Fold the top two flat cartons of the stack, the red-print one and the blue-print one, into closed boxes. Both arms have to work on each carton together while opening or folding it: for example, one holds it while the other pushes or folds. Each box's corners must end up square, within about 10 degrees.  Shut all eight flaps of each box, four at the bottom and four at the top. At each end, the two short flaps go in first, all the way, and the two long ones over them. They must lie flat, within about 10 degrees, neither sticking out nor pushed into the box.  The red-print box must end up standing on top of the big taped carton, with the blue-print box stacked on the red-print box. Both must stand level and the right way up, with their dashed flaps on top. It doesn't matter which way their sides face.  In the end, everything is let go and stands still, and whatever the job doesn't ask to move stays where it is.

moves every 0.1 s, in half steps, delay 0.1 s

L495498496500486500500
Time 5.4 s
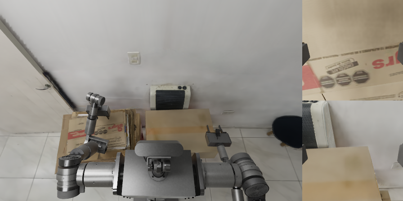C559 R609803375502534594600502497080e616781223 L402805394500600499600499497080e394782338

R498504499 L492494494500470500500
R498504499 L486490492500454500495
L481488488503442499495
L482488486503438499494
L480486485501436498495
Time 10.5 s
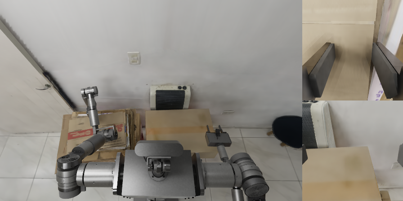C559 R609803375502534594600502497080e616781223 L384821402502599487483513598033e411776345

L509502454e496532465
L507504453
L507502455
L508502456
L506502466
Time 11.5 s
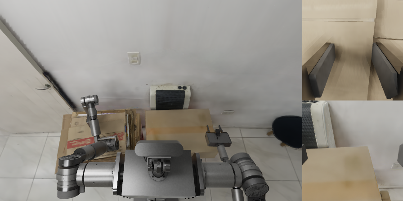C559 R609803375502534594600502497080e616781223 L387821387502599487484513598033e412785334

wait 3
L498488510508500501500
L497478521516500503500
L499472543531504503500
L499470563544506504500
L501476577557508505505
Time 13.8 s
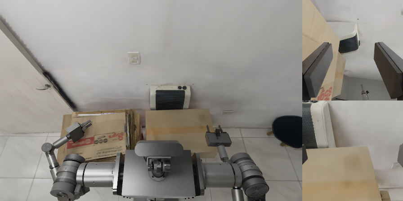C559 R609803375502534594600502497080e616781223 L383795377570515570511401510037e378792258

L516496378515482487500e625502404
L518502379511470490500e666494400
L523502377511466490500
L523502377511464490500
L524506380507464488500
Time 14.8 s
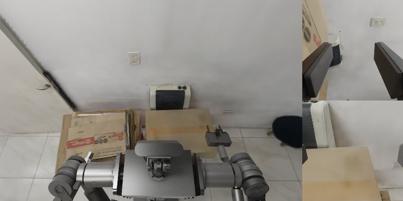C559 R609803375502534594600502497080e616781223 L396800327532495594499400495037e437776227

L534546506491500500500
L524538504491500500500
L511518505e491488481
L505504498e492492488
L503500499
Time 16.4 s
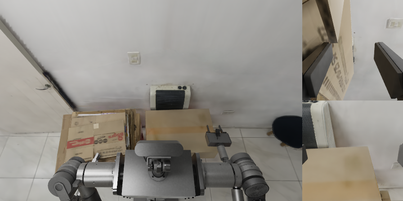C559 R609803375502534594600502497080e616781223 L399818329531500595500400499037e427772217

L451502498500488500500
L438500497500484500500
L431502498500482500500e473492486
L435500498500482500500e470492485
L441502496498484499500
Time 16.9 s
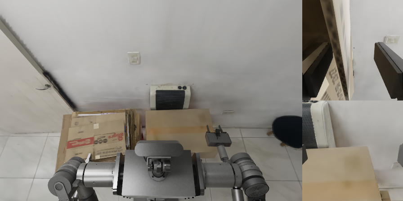C559 R609803375502534594600502497080e616781223 L383818329517499599500400499037e422771215

L458502497499490502488
L474500500499494502488
L488500501500496500480e477492488
L497502501502500501483e472488484
L503504497500502500490
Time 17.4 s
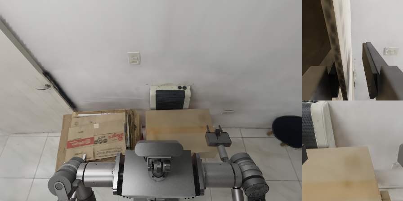C559 R609803375502534594600502497080e616781223 L376818328510500599501400500012e419770214

L500502500500500500494
L500500500500500500494
Le476488485
Le478488486
L503502497
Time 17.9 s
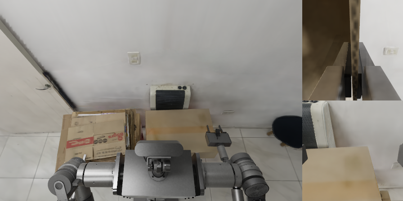C559 R609803375502534594600502497080e616781223 L376819328510500599500400500003e415769212

hold
hold
hold
hold
hold
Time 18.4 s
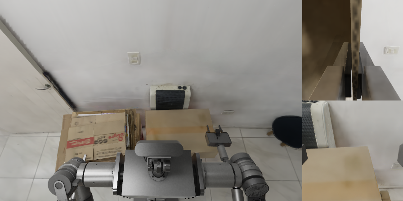C559 R609803375502534594600502497080e616781223 L376818328510500599501400500002e415769211

hold
hold
L499496502490500498498
L499492502480500496498
L503486499474502495498
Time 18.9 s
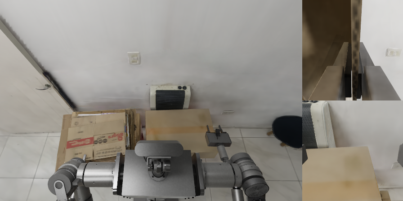C559 R609803375502534594600502497080e616781223 L376818329510507599499400507003e412765208

L503488499469502495498e443426445
L504490500477502499498e442440457
L508498497486504498498
L505500498494502499498
hold
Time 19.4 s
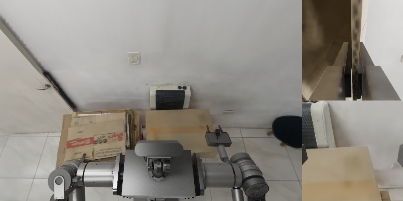C559 R609803375502534594600502497080e616781223 L376817329511525596496403525002e404754200

hold
hold
hold
R488496501496496509500 L499486508501506498498
R480492502492490518500 L495474515503514497498
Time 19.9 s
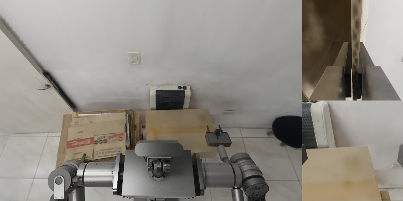C559 R608803375500535594600505498080e620781225 L376817329512525596496403525002e398753200

R469484506488484527500 L497458531504526500498
R459478508485480535500 L495444546504536500498
R456472511485478539500 L500436559503546499498
R456474511482476540500 L506432570500554500498
R458476512483476538500 L510430576499556502498
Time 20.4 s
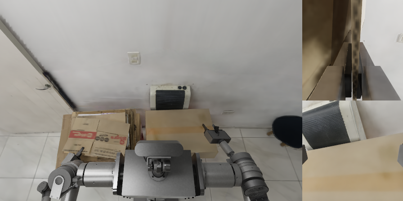C559 R596798376469543584590542512080e638781235 L376802341545522587502403523003e369750210

R458476512483476538500e558500562 L512430577499554502498
R456476511482478540500e537506560 L517430575499550502498e366488623
R458474512484480541500 L524430576500548504498e383488632
R454474510483478543500 L526426575501546503498
R455476513482478542500 L527426573499544502498
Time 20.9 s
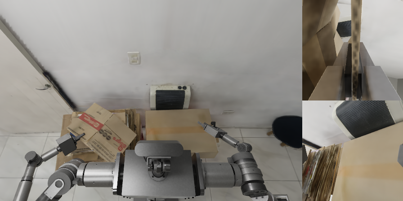C559 R583792378435537567562576519080e649783251 L381783360579522558512403521003e333745240

R457478514482478542500 L531426570500544504498
R455476513483478543500 L533422565500544504498
R452474514483478543500 L540418554499542506498e452442649
R451476511482478542500 L543416547499542508498e464426648
R453476512482480542500 L543408547501542507498
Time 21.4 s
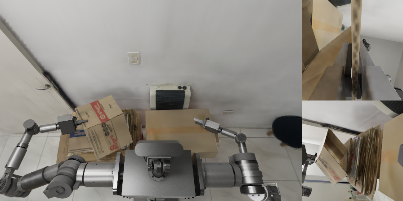C559 R570786380412515544523597512080e644790267 L392764373595525521522404517003e317733278

R455474513484480541500 L543408547501540507498
R465482511486484531500 L542410544500538511498e515486635
R472484510490490522500 L548390545500542509498e540558638
R485492504496494514500 L569372543506540511498e547542643
R495498502 L580376533505532518498e549504633
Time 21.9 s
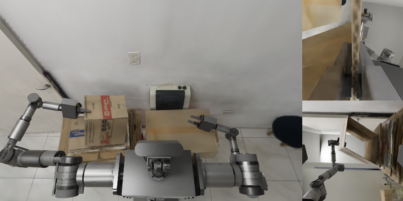C559 R562782381405495532495600502080e635795278 L402745382593534488535408514003e317722310

L576390516505520518498
L569406502503512519498
L567422497501510518498
L569434493500510515498
L572456486502508510498
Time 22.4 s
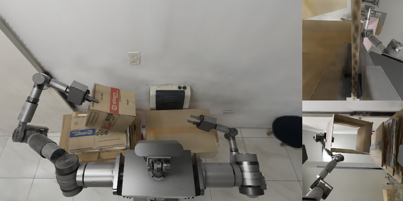C559 R562782381405495532495600502080e635795278 L420722383584549477552415510003e327718333

L573474482502506505498e534510543
L572488479500506504498e536520542
L575492478499506502498
L573492477499506502498
L571492478499504502498
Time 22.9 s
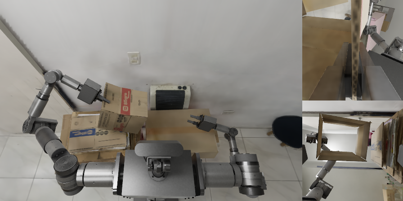C559 R562782381405495532495600502080e635795278 L439719378581552473556417507003e335719344

L558494482499504502498e540520537
L544494484e541524535
L528494490503504499498
L511500494505504502498
L503502497510502502498
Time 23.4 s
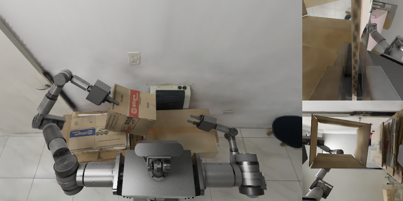C559 R562782381405495532495600502080e635795278 L449718375579554472557418505003e342721350

L499502497513504499498e509520504
L499502497507502499498e509520504
L503500497
hold
hold
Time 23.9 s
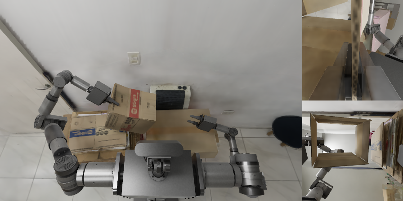C559 R562782381405495532495600502080e634795279 L449718374579556474558418499003e343723351

hold
R475496498499494502492
R448492495499486506492
R414486493501478513480
R392482492502472516481
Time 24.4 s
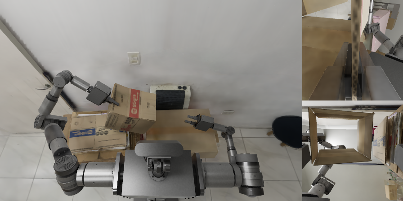C559 R552781380403490523490600501063e628796285 L449718374579556474557418499003e343723351

R380478489501468518475
R378476490501468518480
R375476491501468518475
R375476491503466519480
R373474490502468516480
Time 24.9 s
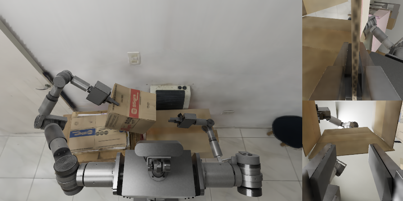C559 R520777376404475492475597497024e608797303 L449718374579556474557418499003e343723351

R374474493500472515485
R369462491501480512489
R365456494499488508492
R369450491500494504500
R366446492
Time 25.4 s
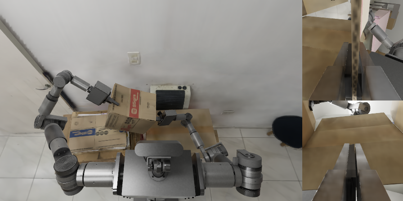C559 R486768375408467478468594492000e584791318 L449718374579556474557418499003e343723351

R367444490
R365444489
R370444489
R370444489
R377448486
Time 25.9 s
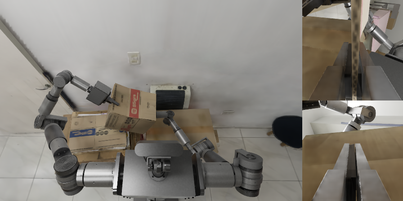C559 R452755374408467478468594492000e564783322 L449718374579556474557418499003e343723351

R390454482
R418464468
R441478455
R469492456
R488502458
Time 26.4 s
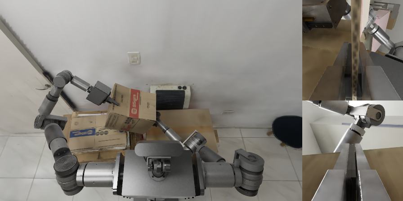C559 R432747366409466477467594493000e556777326 L449718374579556474557418499003e343723351

R509504493
R524510526e522498525
R552522547e541502535
R575534553
R602542551
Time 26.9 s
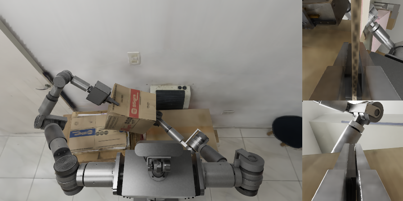C559 R442751371409466476467594492000e564780328 L449718374579556474558418499003e343723351

R619548543
R619550548501512494500
R614548554499520488500
R600542557499536482500
R587538566499550473500
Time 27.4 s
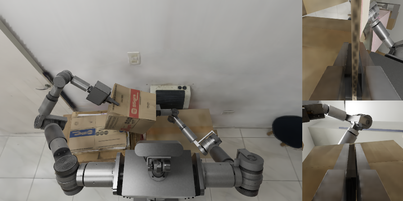C559 R469761385404474491474597497000e586787327 L449718374579556474558418499003e343723351

R581532564499552471500
R576534570499554471500
R556524562501538478500
R542520560501524487500
R525514548501510494500e499498506
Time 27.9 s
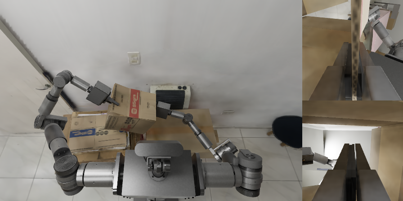C559 R486768403405494531494600502000e607793319 L449718374579556474558418499003e343723351

R517508536e488496508
R538514519
R557520499
R562526492
R559528489
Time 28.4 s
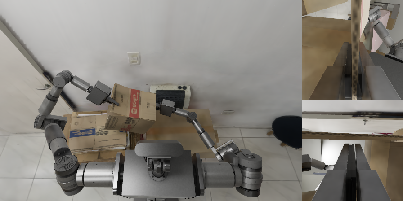C559 R496771406405495531495600502000e610793317 L449718374579556474558418499003e343723351

R535518494
R511508500
hold
hold
R508476486
R514454473
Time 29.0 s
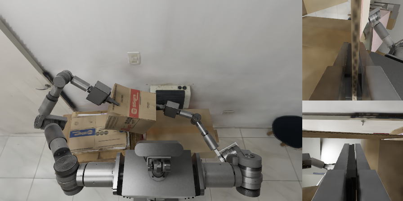C559 R501771404405495531495600501000e616794314 L449718374579556474558418499003e343723351

R526426457
R533406445
R535400441
R535394441e554478511
R513402451e525480522
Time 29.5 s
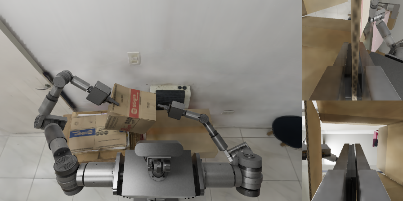C559 R508748390405495531495600500000e627790316 L449718374579556474558418499003e343723351

R489410460
R456442476
R430472491
R435516500
R450548504
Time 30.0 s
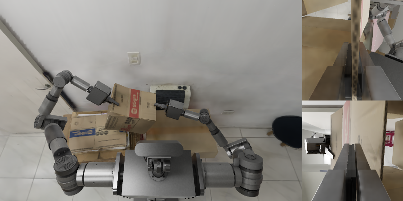C559 R498736385405494532495600504000e623788322 L449718374579556474558418499003e343723351

R447566505
R442566503e449526471
R435554500e442522479
R428542499
R437526499
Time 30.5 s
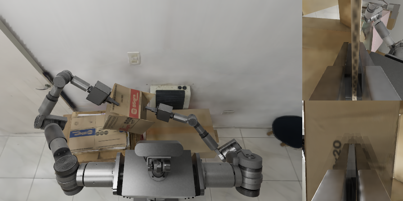C559 R483752387405495532496600503000e612793319 L449718374579556474558418499003e343723351

R447514496
R464506497
R479504497
R502524496
R521544496
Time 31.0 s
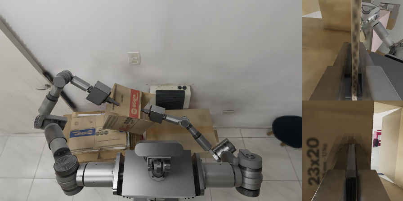C559 R475755386405494531495600503000e605794316 L449718374579556474558418499003e343723351

R542580494
R557604494e526528420
R561620494e514528408
R560620493
R538622493
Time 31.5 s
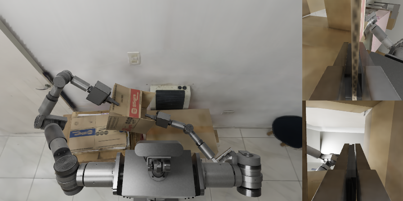C559 R488780385405494531496600504000e608799302 L449718374579556474558418499003e343723351

R515624496
R480610496
R452592494
R432540492
R422496490e436498496
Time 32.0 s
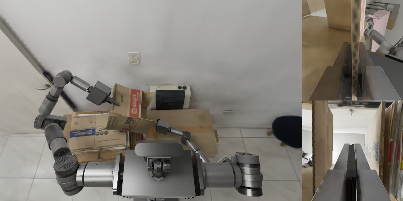C559 R483805384405496532496600502000e600801293 L449718374579556474558418499003e343723351

R450452494e466498503
R482428501
R502420510
R508416517
R494418515
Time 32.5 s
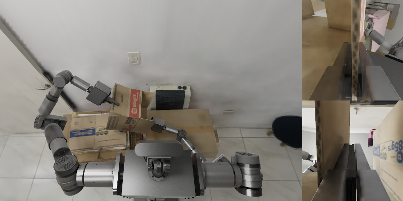C559 R477788384405495531495600500000e595800297 L449718374579556474558418499003e343723351

R479424513
R470438509
R466450507
R472468503e478494516
R478480499e478496506
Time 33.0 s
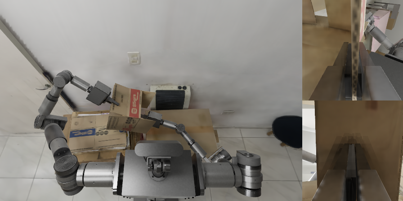C559 R470774387405495531496600502000e596798306 L449718374579556474558418499003e343723351

R489490500
R497496501
hold
hold
R524498489
R548498475
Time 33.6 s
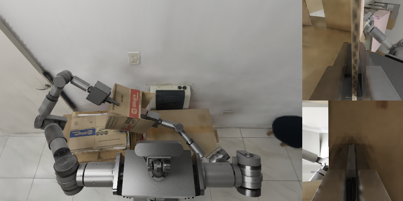C559 R470771386405495531495600502000e597798304 L449718374579556474558418499002e343723351

R580500461
R603502449
R609502441
R608506438e583502414
R580506421e564500404
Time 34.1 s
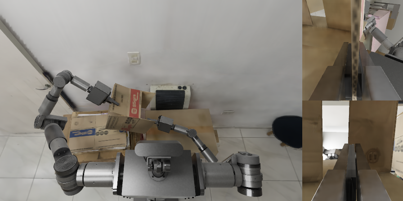C559 R494770372405494531495600503000e614800291 L449718374579556474558418499003e343723351

R552504405
R507500403
R475492408
R446480448
R428474486
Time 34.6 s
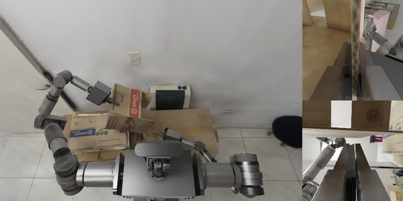C559 R495769350405496531496600501000e620800275 L449718374579556474558418499002e343723351

R446478529
R470488559e452506549
R480494576e457502558
R480496585
R471490581
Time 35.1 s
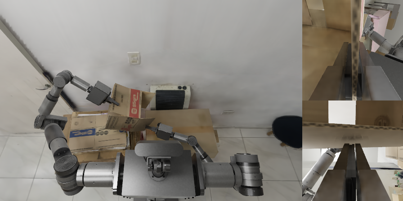C559 R485767365405495531496600502000e607801286 L449718374579556474558418499002e343723351

R461486575
R458482562
R458482551
R467484536
R475486522
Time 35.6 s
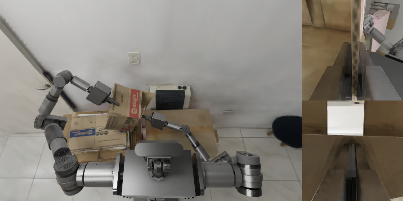C559 R476764381405495532495600502000e598800301 L449718374579556474558418499003e343723351

R500496520
R523504521
R558520536
R587528551
R601532564e543496506
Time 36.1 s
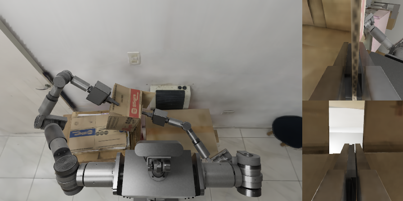C559 R485766388405495531495600502000e600798306 L449718374579556474558418499003e343723351

R602534571e536494512
R576524586
R552516601
R511500599
R480486592
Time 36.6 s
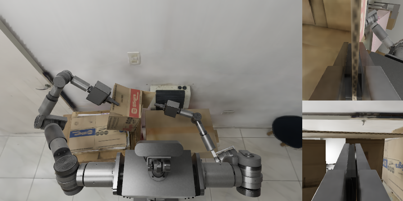C559 R502772411405496532496600501000e605795314 L449718374579556474558418499003e343723351

R451474546
R434466506
R450480461
R469494430e489524450
R475498422e493528440
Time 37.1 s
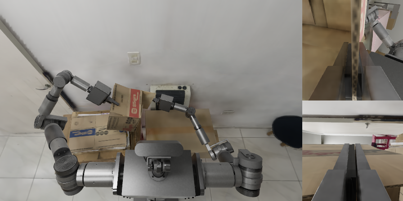C559 R490767410405496531496600502000e597793319 L449718374579556474558418499002e343723351

R473502421
R459496430
R448492440
R448486455
R451486468
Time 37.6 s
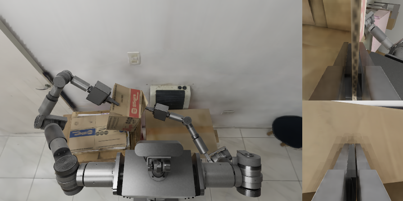C559 R479764394405495532496600502000e595797309 L449718374579556474558418499002e343723351

R464488482
R474492491
R486496496
R496498498
hold
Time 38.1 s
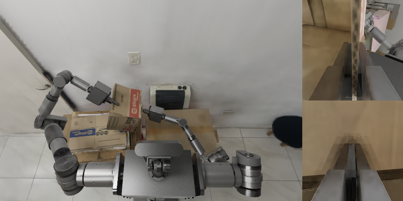C559 R474763391405495531495600502000e592797308 L449718374579556474558418499002e343723351

hold
R530504500
R561506500
R600516500 L506504501
R629520500 L513508501
R644528504500502496514 L535524504e530530517
